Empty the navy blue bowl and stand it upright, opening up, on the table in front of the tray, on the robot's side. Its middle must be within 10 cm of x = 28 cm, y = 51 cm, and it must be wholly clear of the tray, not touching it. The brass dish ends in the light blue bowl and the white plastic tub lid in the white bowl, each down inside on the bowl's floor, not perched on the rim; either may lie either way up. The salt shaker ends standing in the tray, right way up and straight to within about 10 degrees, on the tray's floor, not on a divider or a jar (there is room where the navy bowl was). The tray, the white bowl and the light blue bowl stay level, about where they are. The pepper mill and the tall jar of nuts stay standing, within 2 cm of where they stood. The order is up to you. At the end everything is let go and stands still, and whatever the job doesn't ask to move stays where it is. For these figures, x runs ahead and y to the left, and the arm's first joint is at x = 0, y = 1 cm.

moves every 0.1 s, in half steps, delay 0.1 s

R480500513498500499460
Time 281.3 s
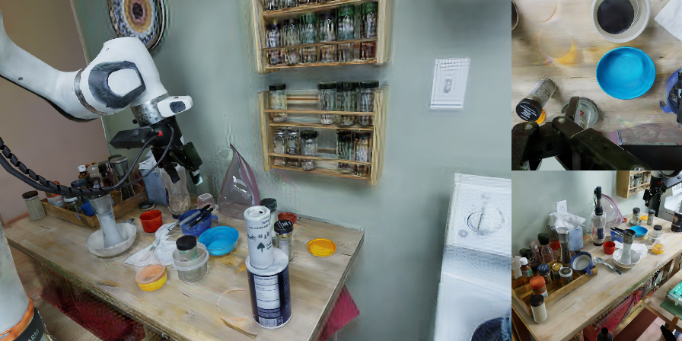C522 R448582428523597506423514562088e367477335

R460500527496500499460
R437502543494500498460
R422502554494500498460
R419502557492502498462
R420502559492502500472
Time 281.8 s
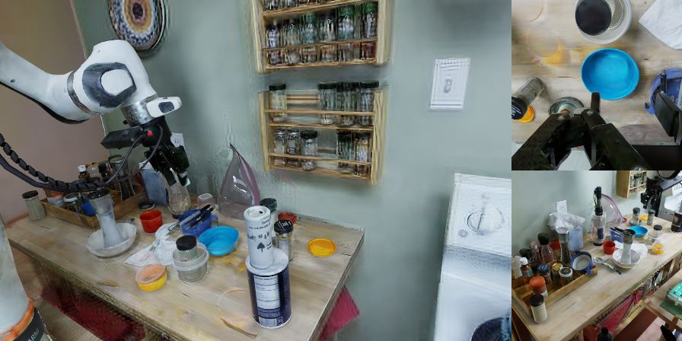C522 R439583433524597504422517561048e367477336

R422504560492504500483
R424504560492504500493
R424508560492504500500
R422510560492502500500
R422510560490502499500
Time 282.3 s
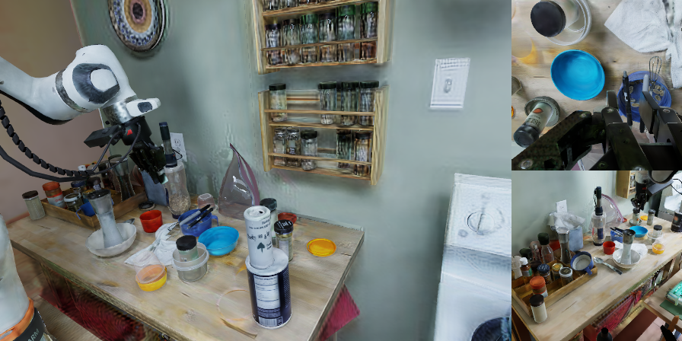C522 R422584444526596501422521559026e367476341

R424512560490502499500
R423514562490504499500
R428514561490504499500
R430516562490502497500
R430516562488502497500
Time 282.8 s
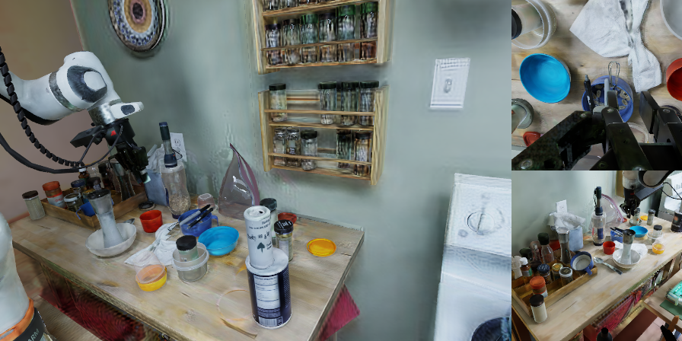C522 R406587454526596497422523558026e370475349

R430516562488502497500
R427516563488502497500
R427518565491502495500
R427518565491502495500
R427518565491504495500
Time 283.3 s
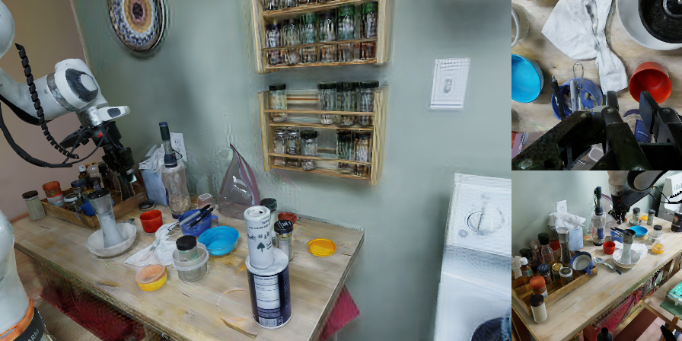C522 R392590464528596493422527556026e375476361

R426518567490504497500
R426518567490504497500
R426518569490502497500
R426520569491502495500
R426520569491502495500
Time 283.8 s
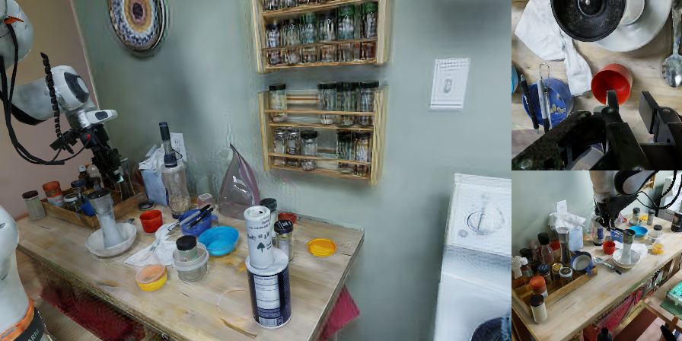C522 R377593474529595488422531554026e380480375

R424520569491504495500
R424520569491504495500
R426518569491504495500
R426520569491502495500
R426520569491502495500
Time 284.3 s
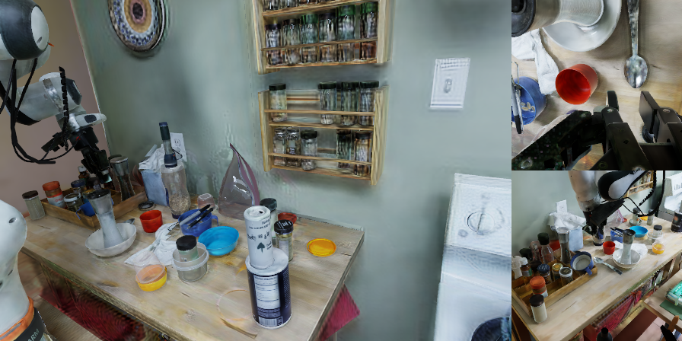C522 R362596484531594484422534552026e382488391

R431518566491504495500
R450514555493504496500
R460512549493504496500
R470508544495504495500
R473506540495504495500
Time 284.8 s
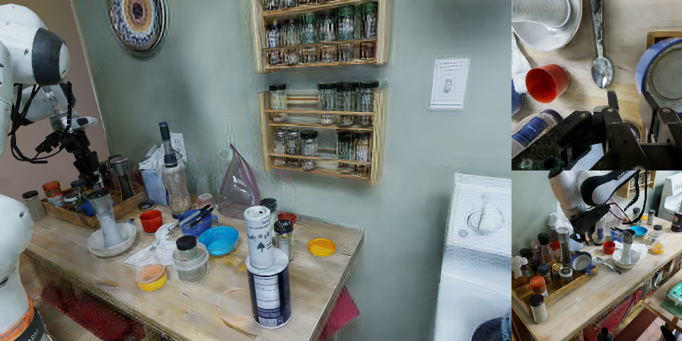C522 R351599492531593480422537550026e380498403

R476504535497504495500
R480502530497504495500
R488500522499504496500
R492500521500502494500
R493498519500502494500
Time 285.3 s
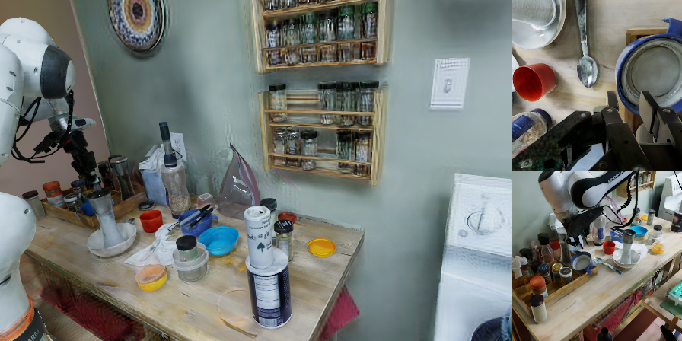C522 R347601496531593479422538550026e377503408

R493498519500502494500
R491498518500502494500
R493500517500504494500
R498498514500504494500
R501498511499504496500
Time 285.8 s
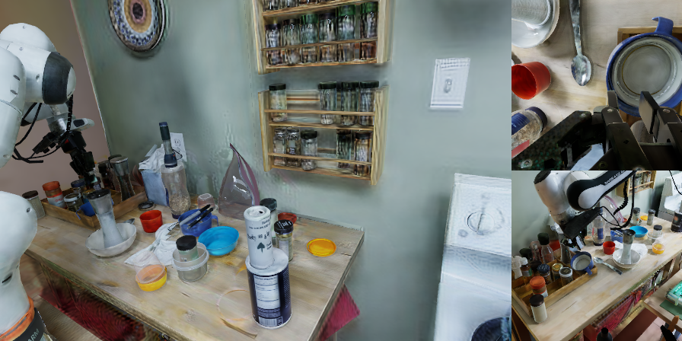C522 R344601498531592478422538550026e376506411

R504496507
R507496506
R507494506
R507494504
R505496505
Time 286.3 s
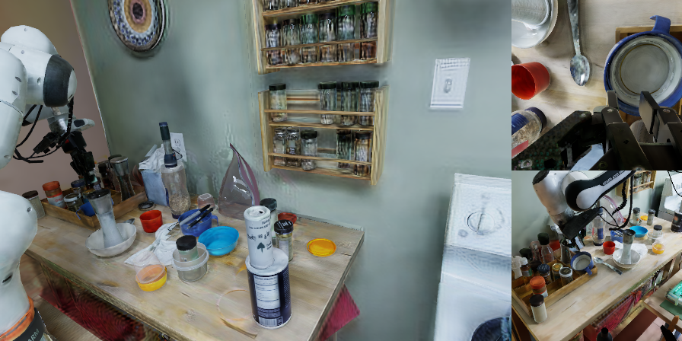C522 R344601498532592478423539550026e375507411

R503498503
hold
hold
hold
hold
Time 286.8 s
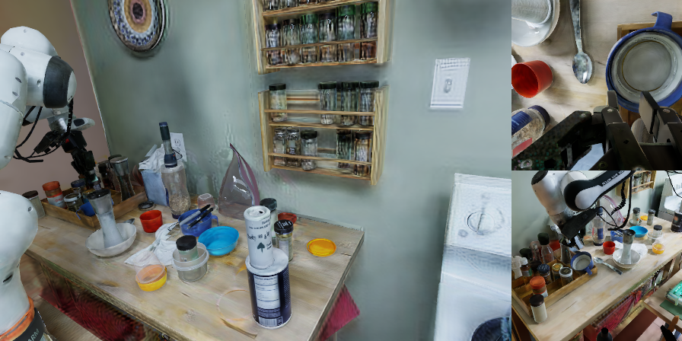C522 R344601499533592477424540551026e375507412

hold
R510516486500496500500
R522534473502494501500
R531552463501492502500
R536560458503490503500
R538552458503492503500
R535542462503492503500
R527530468504494501500
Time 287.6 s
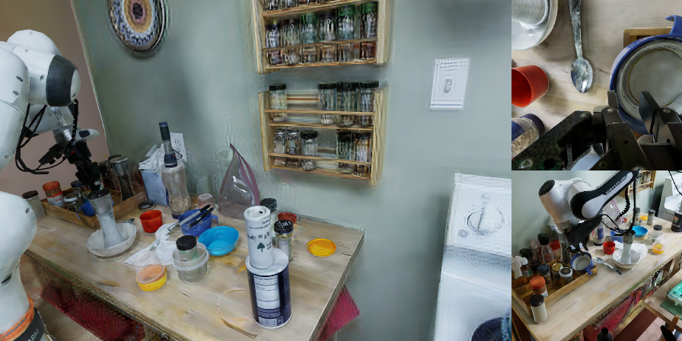C522 R349612494533592477422540548026e378507411

R523524475506494502500
R516512479506496502500
R512502485506496502500
R510496486
R509492488
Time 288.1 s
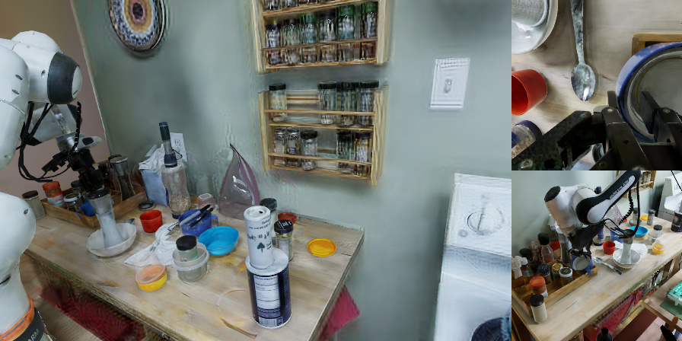C522 R350616493533592478421540547026e379505410

R509492490
R509494490
R509496488502498501474
R506500485500498500474
R501504488500498500477
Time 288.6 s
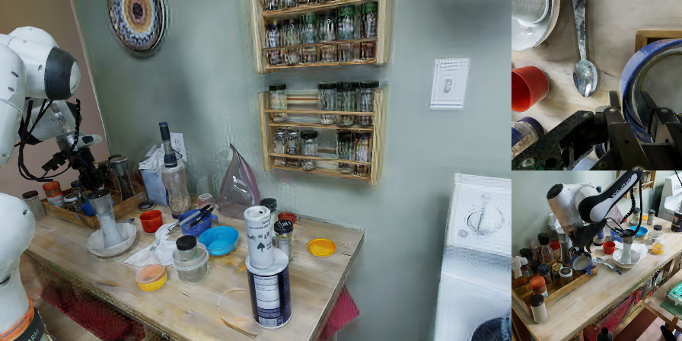C522 R352614492533592480421538548012e380503409

R498506491498498501488
R497504495
R499504498
R499504498
R499504498
R499504498
R499504498
R499504498
R499484498
R499462498
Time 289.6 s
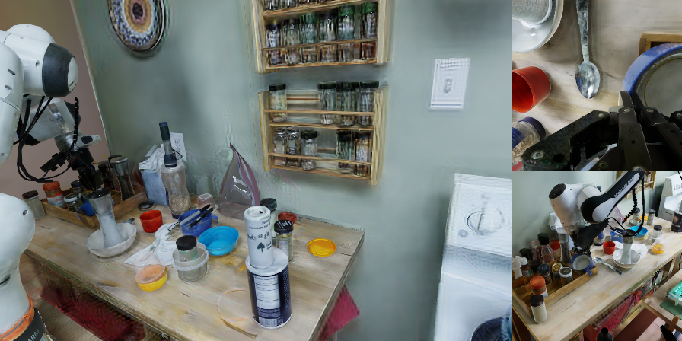C522 R352614491533592481420538547003e380502407

R497438495
R493416494
R489414495
R486420496
R490442499
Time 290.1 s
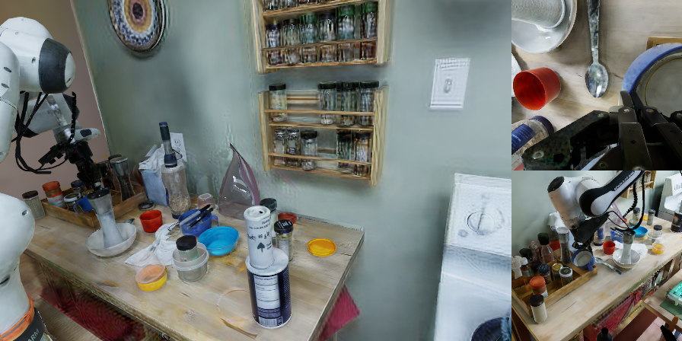C522 R352606490533592479420539546003e380500406

R492462500
R495474503
R495480503
R495482503
R495482503
R495482503
R495482503
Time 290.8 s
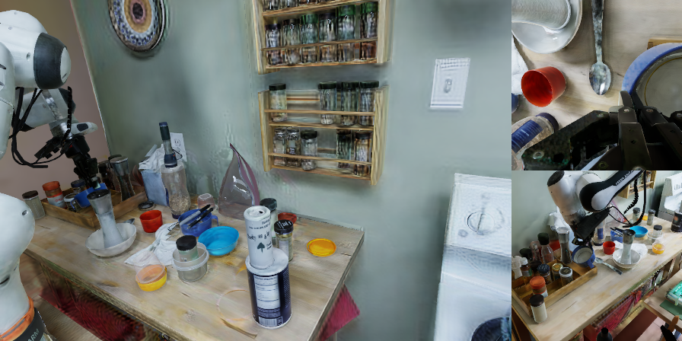C522 R351603490533592479420539546003e379498404

R497488503
R499494502
hold
R500504500
R499504502
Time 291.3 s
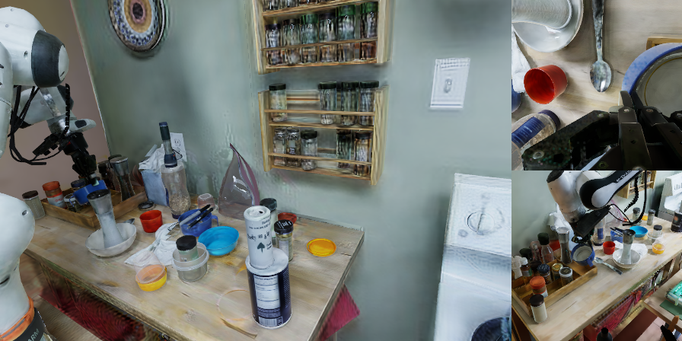C522 R351601490533592480420539547003e379497403

R499504502
R499504502
R499504502
R499504502
R499504502
R499504502
R499504502
R499504502
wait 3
R483502485507502506497
R469504469509500513497
R450508447515500521497
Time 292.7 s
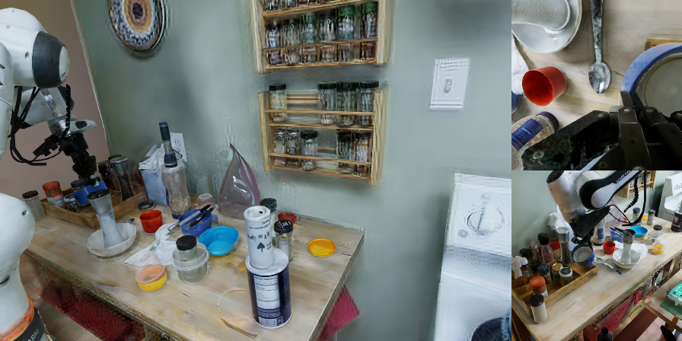C522 R350601490531593480420537547003e379497403

R445506427519500524497
R452500417521500522497
R456498410521502522497
R457500406523502523497
R462502409521500522497
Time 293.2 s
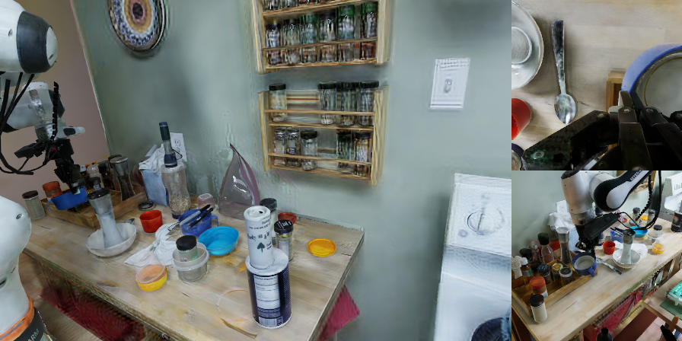C522 R334604480511599488415516551003e379489393

R468516411523498523497
R469528413525498523497
R477534422523498521497
R492554436518498511497
R504568453514498504497
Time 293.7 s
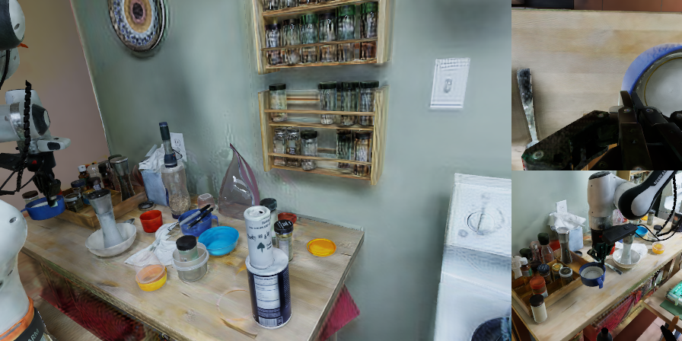C522 R324609467494600498414496552003e377482382

R508574469508498500497
R507556481507500498497
R506554493507500498497
R502552499506500500497
R501550498
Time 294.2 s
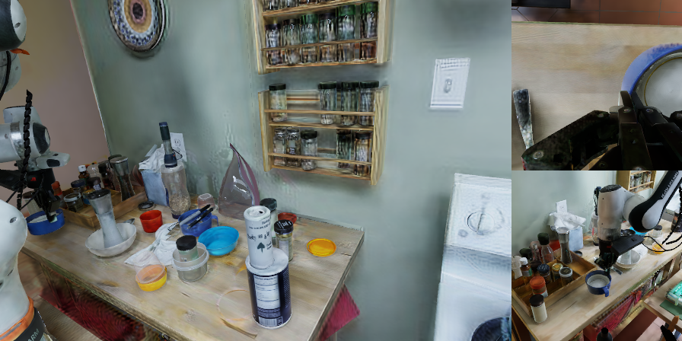C522 R325618463494600500414495551003e378483383

R501546498
R501540498
R499534498
R499530498
R499524498
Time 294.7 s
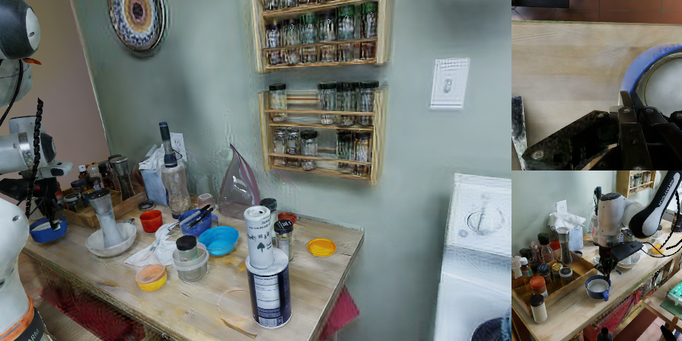C522 R325625463494600500415495552003e379486388

R499522498
R500522500
R500522500
R498518499
R498512499
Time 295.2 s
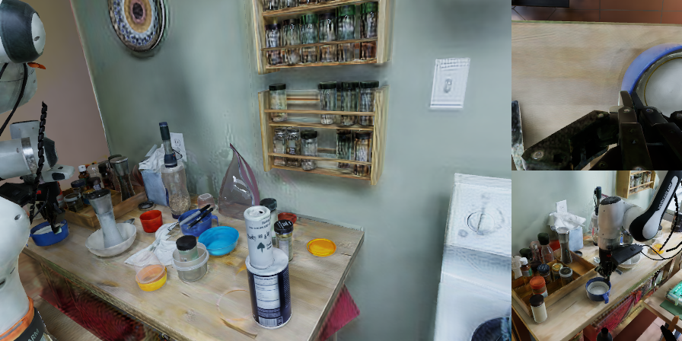C522 R325628463494600500415495552003e379487390

R498508499
R499508498
R499508498
R499508498
R499508496
R502506494
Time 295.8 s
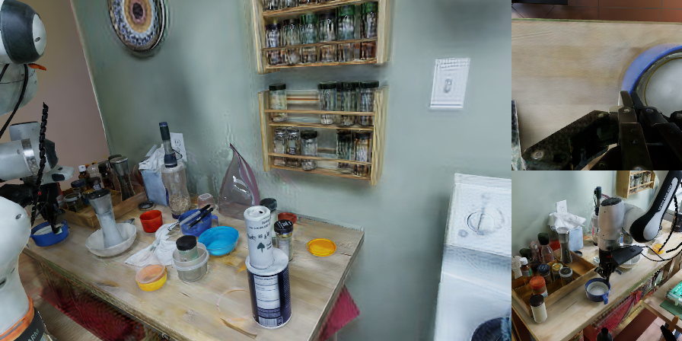C522 R325628464494600502414494551003e379487390

R502506494
R503504495
R503504495
R503504495
R503504495499500498519
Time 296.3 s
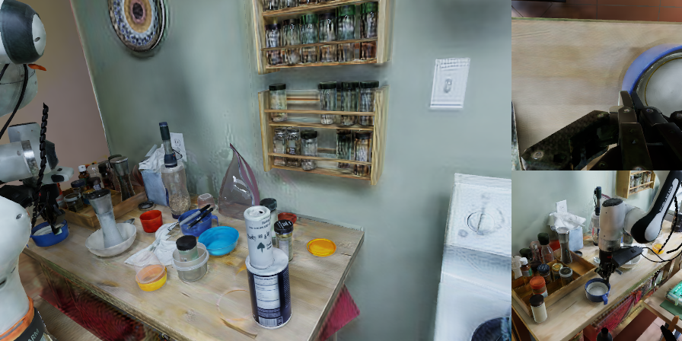C522 R325629464494600503414493551003e379487390

R503504495499500498519
R503502495498500499517
R501498498500500500507
R501496504
R501494504
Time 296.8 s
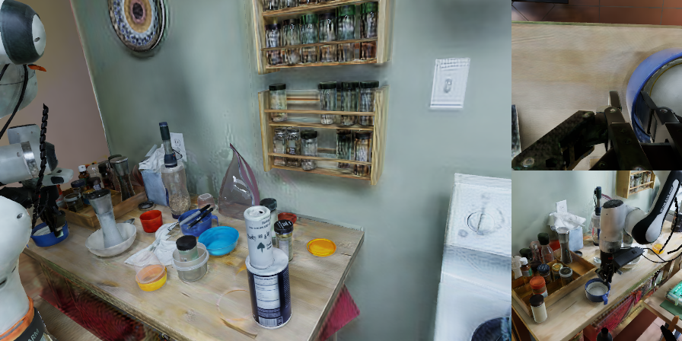C522 R325630463494600502414494551022e379487390

R501494504
R501494504
R501494504
R501494504
R501494504
R501470502
R500446500
R505404495499500498500
R513372489497498495500
R534354482496498493540
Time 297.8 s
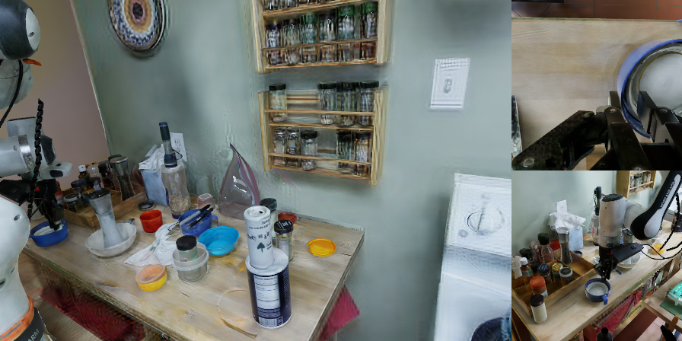C522 R325620465493600503415493552022e377484383

R550348474496498493540
R571354465498498493540
R585362461498498493540
R590386458498498493540
R590410456497498495533
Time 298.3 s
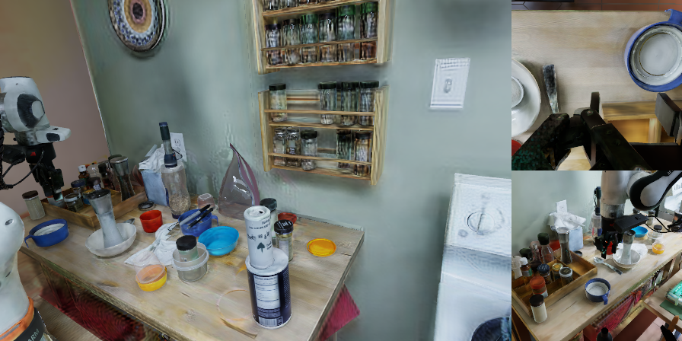C522 R336593463496600502415496553064e371477361

R591436454497498497524
R591456454496498499514
R587468455
R587478455
R586484457496496499500
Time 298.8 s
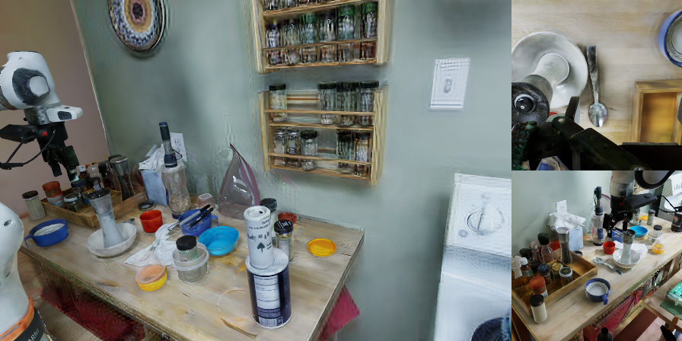C522 R353583458499600502416498554088e366476346

R584490456
R577494458
R566496462
R554498467
R541498470
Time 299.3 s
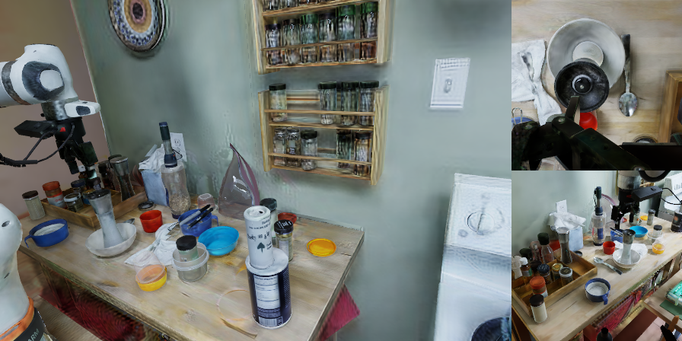C522 R369582454500600502416499554088e365476340

R532500473
R525500476496498501500
R518500478
R516500479
R516500479
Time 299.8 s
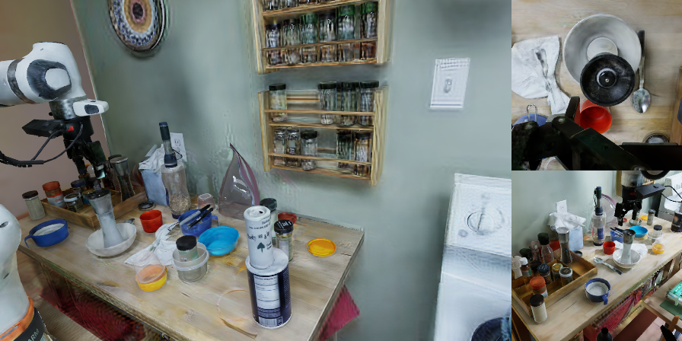C522 R374581452500600502416499554088e365476338

R518500480496496501500
R520502480496496501500
R515502481496496501500
R511502482496496501500
R507502483496496501500
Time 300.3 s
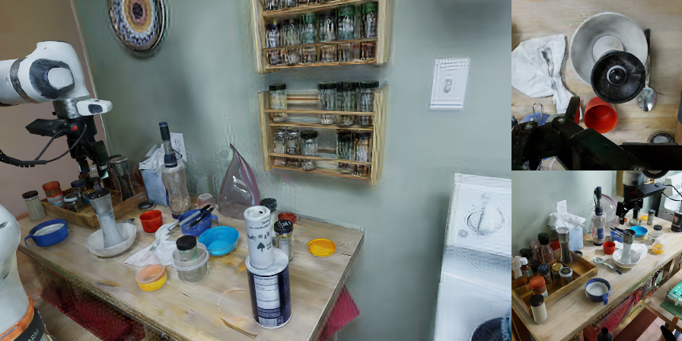C522 R377581451500600502416499555088e365477338

R502502484496496501500
R502502486496496501500
R502502486496496501500
R501502488
R500500492
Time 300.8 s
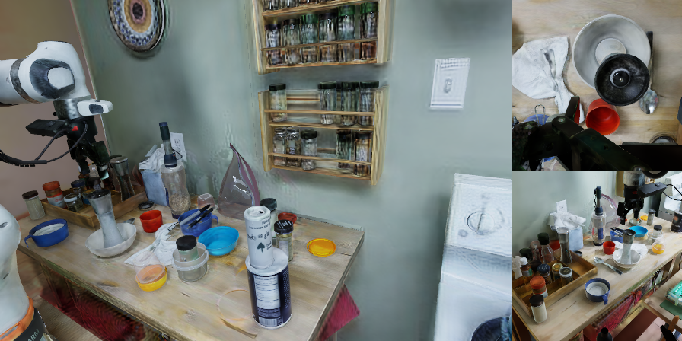C522 R377581450500600501415500553088e365477337

hold
hold
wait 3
R496522501
R492542500
R489558501
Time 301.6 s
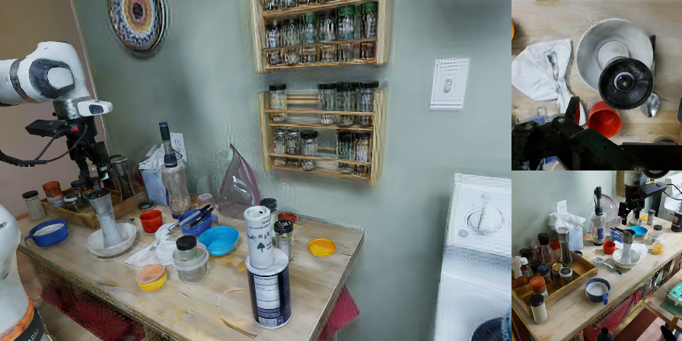C522 R377582448500600499415501553088e364477337

R486566507
R487568511
R488568513
R490558516
R490550516
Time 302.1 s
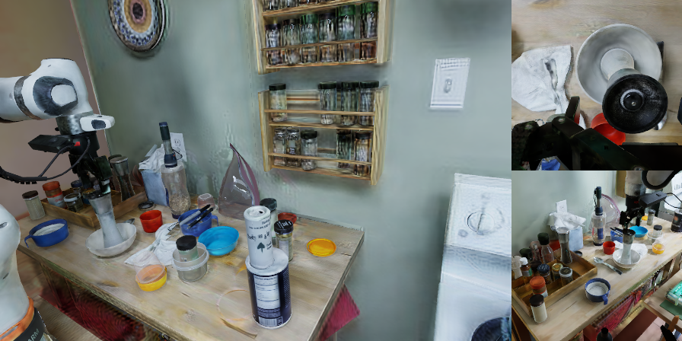C522 R377593447500600499415501552088e365476340

R490534516
R492522516
R492514516
R492510516
R493510512502502501460
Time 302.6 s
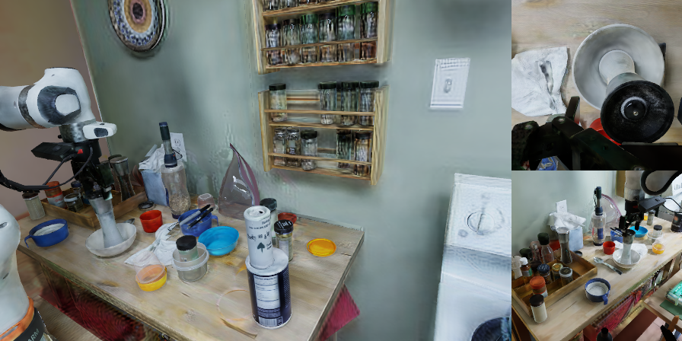C522 R376596448500600500415500552088e367476343

R495508509500502500460
R498504506500502500460
R501500504500500500460
R501498504500500500460
R501496502500500500460
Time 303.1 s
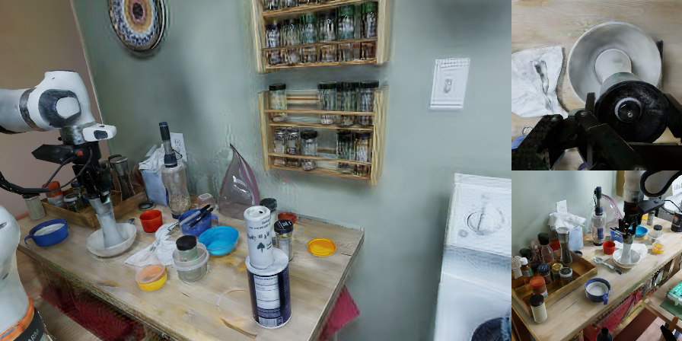C522 R376597449500600500415500553062e367476345

R501496502500500500460
R501496502500500500460
R501496502
R501496502
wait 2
R500478500
R500458500
R501434498
R502416494
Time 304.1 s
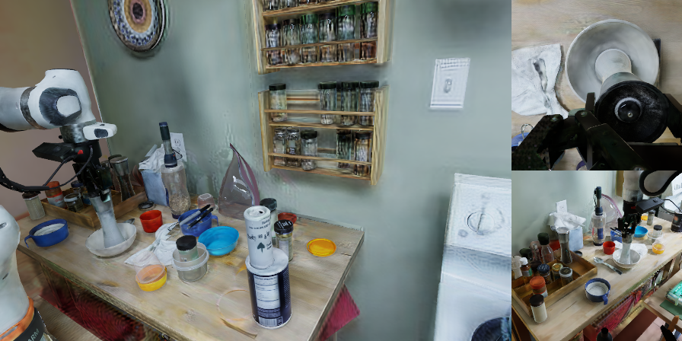C522 R375595450499600500415499553062e367476344

R503396490
R501386488
R500402485
R500422485
R498452483
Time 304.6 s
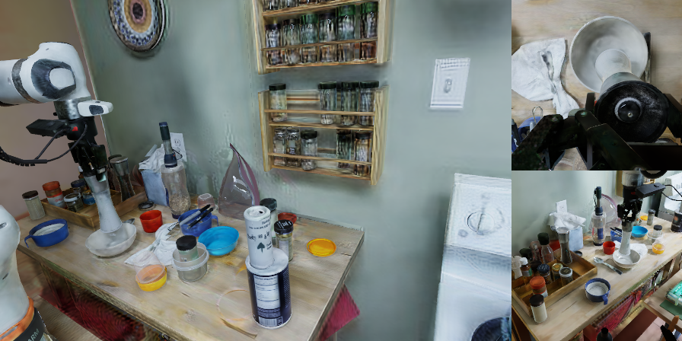C522 R376579451500600500416500554062e365477339

R498474483
R498486485
R498488485
R497488487
R497488489
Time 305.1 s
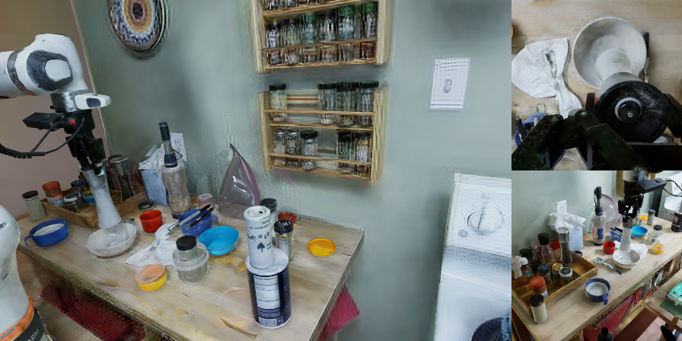C522 R376577450500600500416500554062e364477336

R496490491
R497494495
R499498498
hold
R501504498
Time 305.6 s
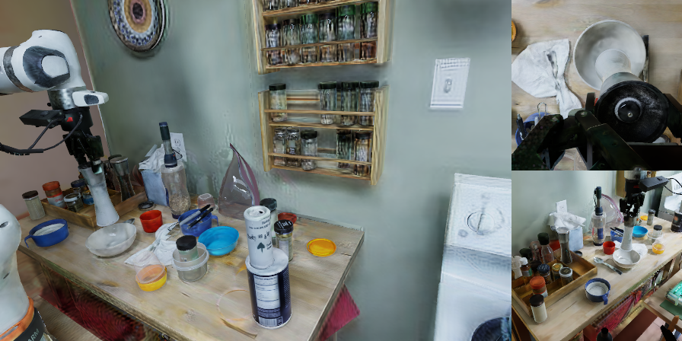C522 R376575449500600500415500553062e364477335

R501506498
R501506498
R500504500
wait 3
R486494521
R473488540
R456480565
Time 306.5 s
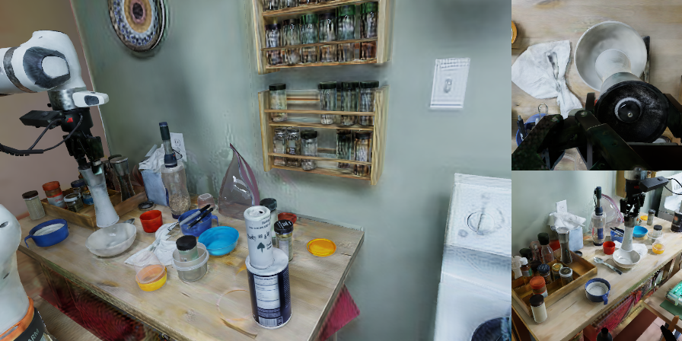C522 R376575449500600500415500553062e364477336

R444478585
R440478594
R443484599
R446490602
R449494600
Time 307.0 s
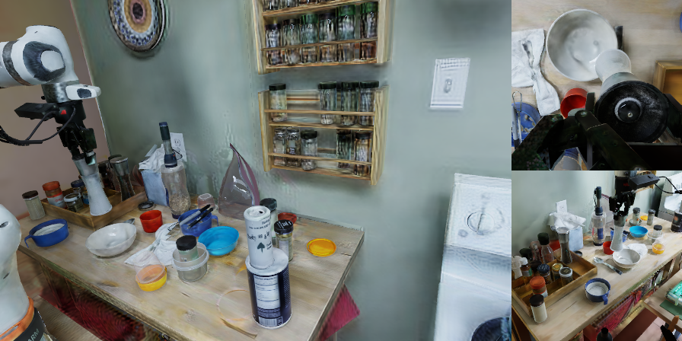C522 R365571462499600502414498552062e367476345

R448498602494504498490
R448500602
R449500600
R448502602
R446502602
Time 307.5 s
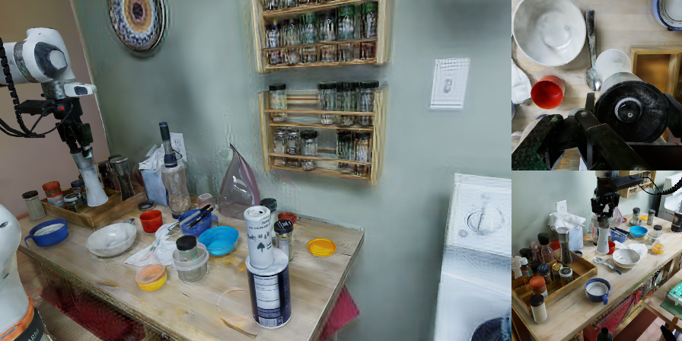C522 R355571477500600502414499552062e373477361

R444502601
R443514599
R441526598
R448532587
R459546570
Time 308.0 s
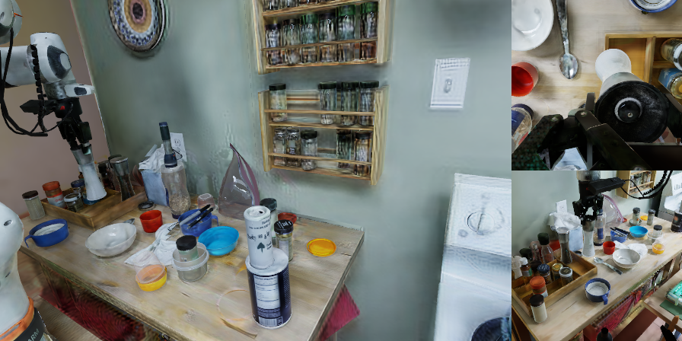C522 R346574492500600501414499552062e379481378

R471558554
R482568537
R488570530
R491552525
R494546521
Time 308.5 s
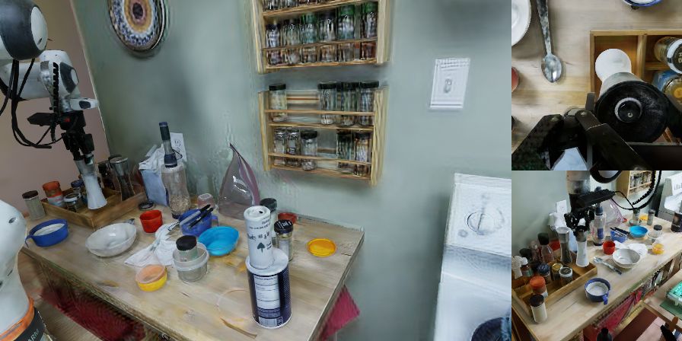C522 R343584496499600498415500552062e382486389

R495542517504504499490
R496540515505504497490
R494534513505502497490
R495532511505502497490
R495528511505504497490
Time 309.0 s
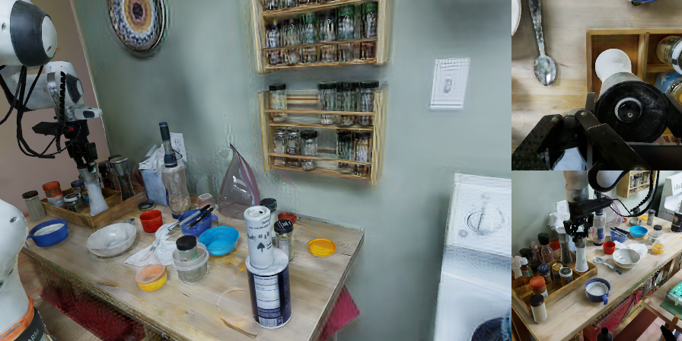C522 R343592498498600498414500552062e383489392

R497526510505504497490
R497522510505504497490
R497522510505504497490
R497522510505504497490
R497522510505504497490
